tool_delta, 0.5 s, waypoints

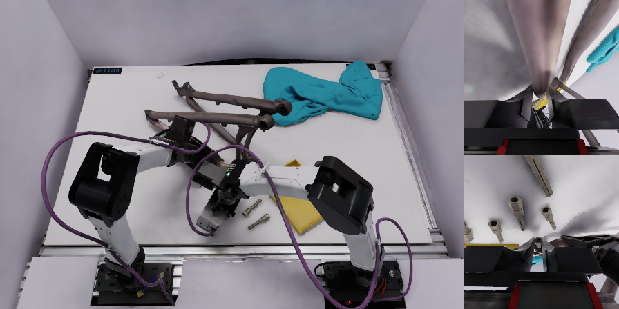R -22 916 418, -13 97 23, -87 -22 45, 17. L -68 922 515, 44 82 36, 51 -56 66, 30. Camera 953, -2 86 51, 100 2 0

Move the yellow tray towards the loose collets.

R498512505487493530483 L500498500501500499470
